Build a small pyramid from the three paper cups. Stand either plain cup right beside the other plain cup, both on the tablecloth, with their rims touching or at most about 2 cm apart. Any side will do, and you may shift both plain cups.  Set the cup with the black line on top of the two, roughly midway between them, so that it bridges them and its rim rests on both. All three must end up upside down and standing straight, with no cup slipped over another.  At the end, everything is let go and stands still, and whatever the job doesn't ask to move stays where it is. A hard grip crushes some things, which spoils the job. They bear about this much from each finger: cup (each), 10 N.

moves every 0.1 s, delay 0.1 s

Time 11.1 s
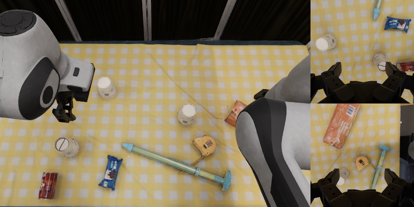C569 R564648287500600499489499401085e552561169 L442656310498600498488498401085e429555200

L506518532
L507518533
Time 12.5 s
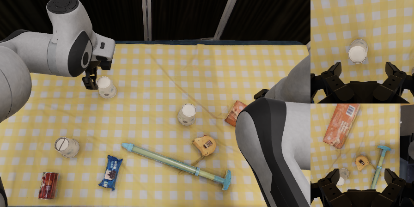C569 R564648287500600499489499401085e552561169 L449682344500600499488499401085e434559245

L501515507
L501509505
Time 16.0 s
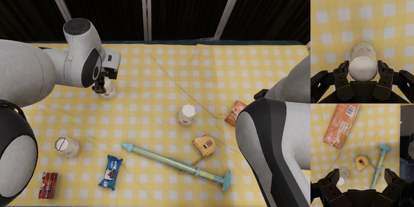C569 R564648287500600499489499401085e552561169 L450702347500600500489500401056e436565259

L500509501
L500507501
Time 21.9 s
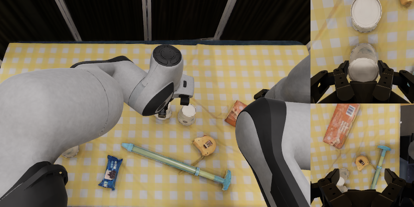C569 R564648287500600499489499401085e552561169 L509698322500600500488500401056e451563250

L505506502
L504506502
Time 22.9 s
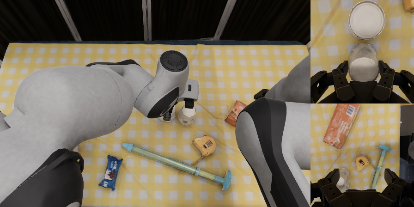C569 R564648287500600499489499401085e552561169 L511703322500600500489500401067e453566254

L501501501500500500518
L500501500500500500510
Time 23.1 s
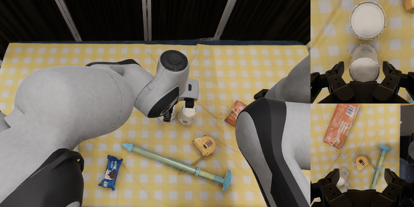C569 R564648287500600499489499401085e552561169 L511703322500600500489500401083e453566254

hold
hold
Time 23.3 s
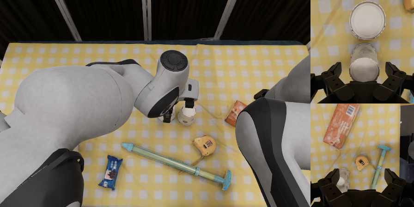C569 R564648287500600499489499401085e552561169 L511703322500600500489500401085e453566254

hold
hold
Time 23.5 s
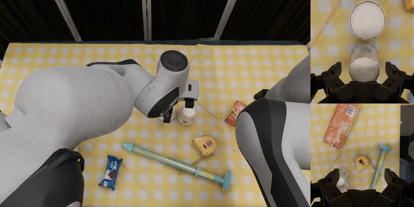C569 R564648287500600499489499401085e552561169 L511703322500600500489500401085e453566254

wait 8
R508500500 L494490498
R516500500 L488480496
R524500500 L476477490
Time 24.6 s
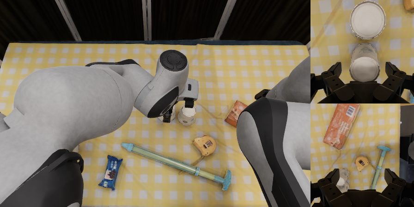C569 R567648286500600499488499401085e552561169 L510700322500600500489500401085e452564251

R524500501 L469482486
R519500501 L473492487
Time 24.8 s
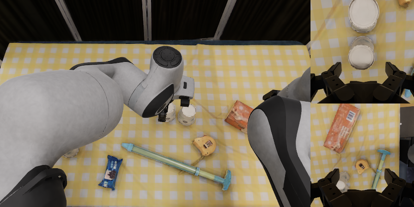C569 R572648286499600499488499401085e552561170 L503696319500600500489500401085e448561246

R519500501 L474494489
R521500501 L472494488
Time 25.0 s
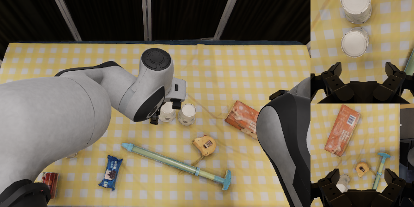C569 R575648286500600499489499401085e552561171 L499695317500600500489500401085e446559243

R525500501 L466493486
R515500501 L465494486
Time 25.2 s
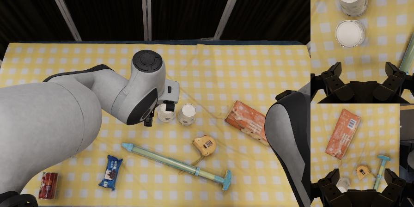C569 R581648286499600499488499401085e552560172 L491694315500600500489500401085e443557239

R504500501 L466496486
R498500501 L467498486
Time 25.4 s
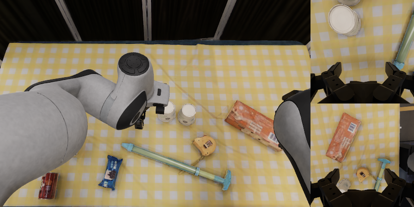C569 R582648286499600499489499401085e552560172 L484693312500600500489500401085e441556234

L467497487
L467497487
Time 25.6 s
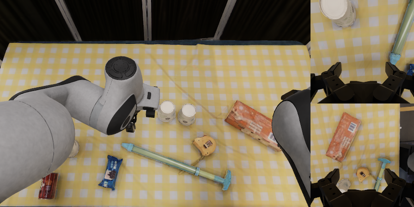C569 R582648286500600499489499401085e552560172 L478693310500600500489500401085e438555230

L466498486
L466499486
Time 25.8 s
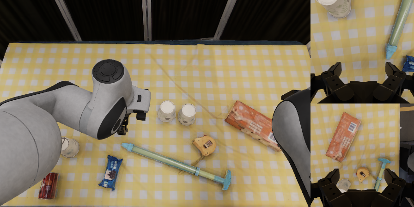C569 R582648286500600499489499401085e552560172 L471692307500600500489500401085e436554226

L467499486
L467499486
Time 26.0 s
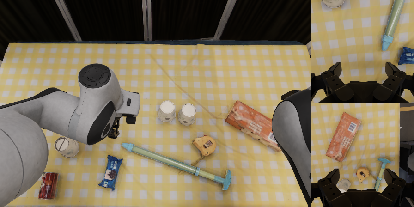C569 R582648286500600499489499401085e552560172 L464692305500600500489500401085e434553222

L466500486
L466500486
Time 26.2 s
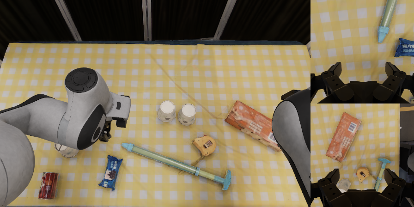C569 R582648286500600499489499401085e552560172 L457692302500600500489500401085e432553218

L466499487
L466499487
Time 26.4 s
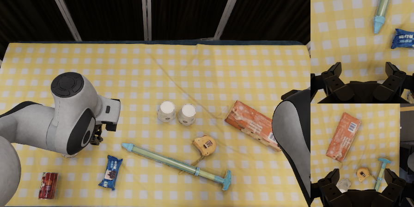C569 R582648286500600499489499401085e552560172 L450692299500600500489500401085e430553215

L465499486
L466500485
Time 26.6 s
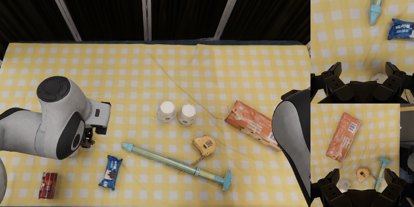C569 R582648286500600499489499401085e552560172 L443692297500600500489500401085e428553211

L466499486
L466499486
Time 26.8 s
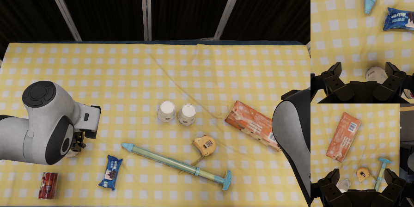C569 R582648286500600499489499401085e552560172 L436692294501600500489500401085e427554207

L468499487
L480500491
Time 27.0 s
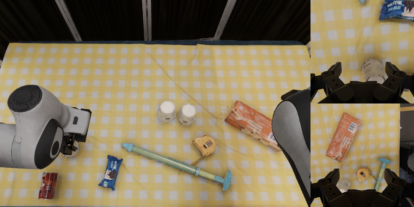C569 R582648286500600499489499401085e552560172 L429692292501600500489500401085e427554204

L485500493
L485500493
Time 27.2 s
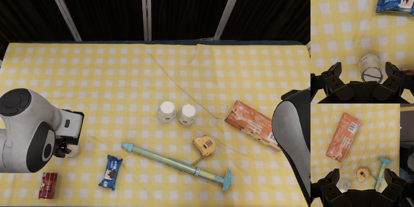C569 R582648286500600499489499401085e552560172 L427692291500600500489500401085e426554202

L482499492
L486499493
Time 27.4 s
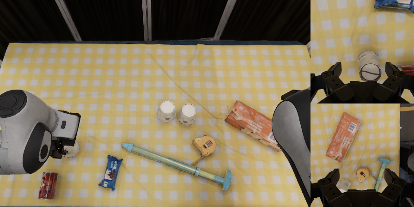C569 R582648286500600499489499401085e552560172 L423692290501600500489500401085e426555201

L491499495
L492500495
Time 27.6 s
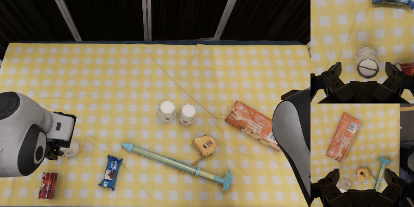C569 R582648286500600499489499401085e552560172 L421692289500600500489500401085e426555200

L491500495
L492500495
